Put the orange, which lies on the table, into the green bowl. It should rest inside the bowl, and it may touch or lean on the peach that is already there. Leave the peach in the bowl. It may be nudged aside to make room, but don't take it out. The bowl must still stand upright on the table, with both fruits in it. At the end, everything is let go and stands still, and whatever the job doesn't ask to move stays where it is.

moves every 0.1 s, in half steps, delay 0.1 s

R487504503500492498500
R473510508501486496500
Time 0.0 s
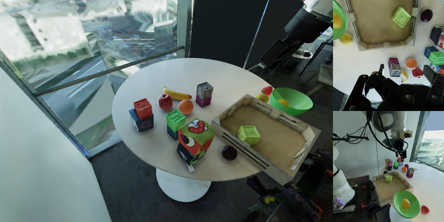C545 R570562354476596514420488442087e646459251

R451518517501472494500
R430528524500462490500
R409538535501450488500
R395548542499442485500
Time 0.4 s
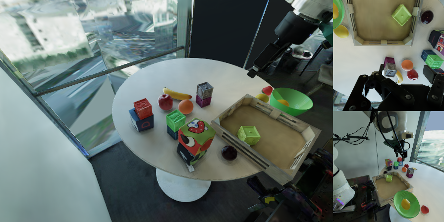C545 R563564355477596512428491432087e642459255

R388556546500436484500
R386562546499434481500
R386566544499434481500
R388568544499432481500
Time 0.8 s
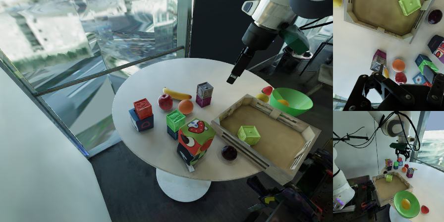C545 R546573360482598507456498410087e627462271

R392572543499432481500
R398576545499432479500
R405582544499432479500
R409588543501432480500
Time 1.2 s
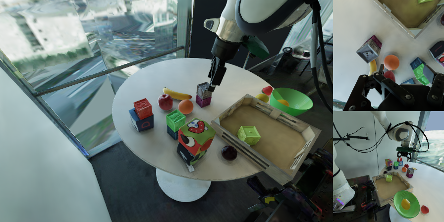C545 R532582364487599502484500401087e614468282

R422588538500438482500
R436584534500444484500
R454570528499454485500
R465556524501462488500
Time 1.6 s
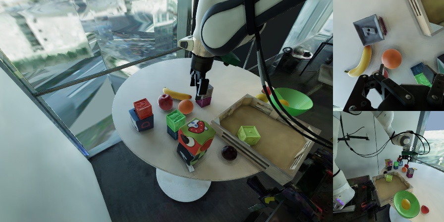C545 R520597368496600500517501401087e601479293

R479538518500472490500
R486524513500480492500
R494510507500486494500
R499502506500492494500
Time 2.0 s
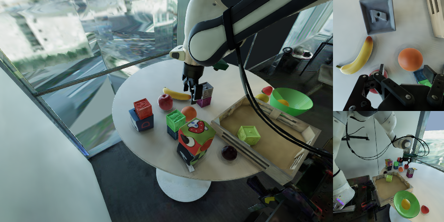C545 R516603370498600500528500404087e597485297

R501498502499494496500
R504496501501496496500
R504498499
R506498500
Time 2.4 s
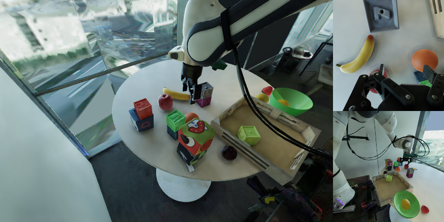C545 R516603371499600500529501404087e596486297

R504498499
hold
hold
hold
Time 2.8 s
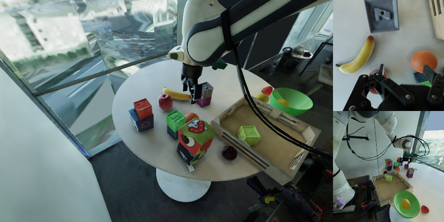C545 R517603371500600500530500405087e596486297

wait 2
R503500488500494500500
R506498477500486500500
R509498455498476500500
R516498436498470500500
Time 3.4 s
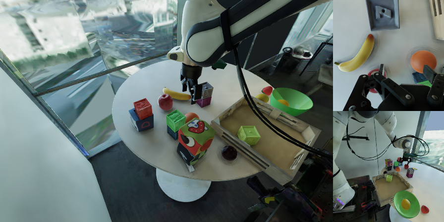C545 R516603370500600500534500406087e596485297

R520496443500476500500
R522492444501478502500
R523492450503478503500
R520492453503478505500
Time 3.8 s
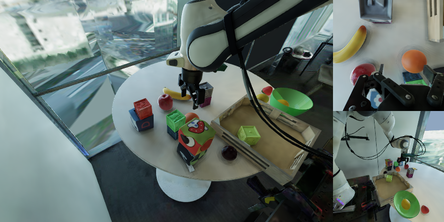C545 R517603361502600498547498412087e597483295

R518494459503482505500
R517494465503484505500
R515496471503488505500
R513496472503488505500
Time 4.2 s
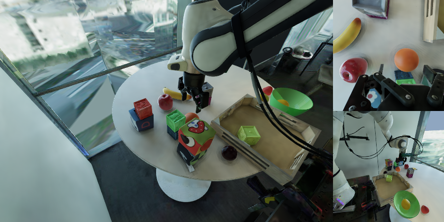C545 R518603357502600498555497416087e599481293

R513496474505490505500
R511496480505492505500
R513494483505494505500
R511494482503494505500
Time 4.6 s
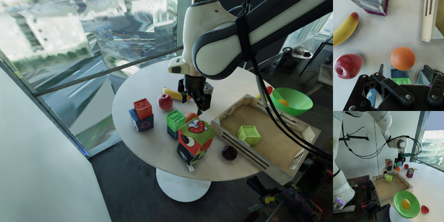C545 R518604354502600498559497419087e599480292

R512494486503494505500
R509494490503496505500
R510494494503498505500
R509494496505500505500
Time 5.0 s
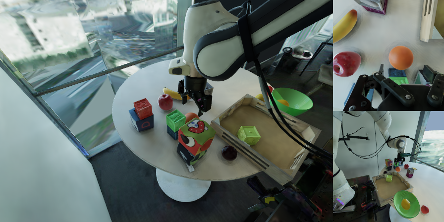C545 R518604352502600498561497421087e600479291

R509494496505500505500
R509494496503500505500
R510494494
R507496496
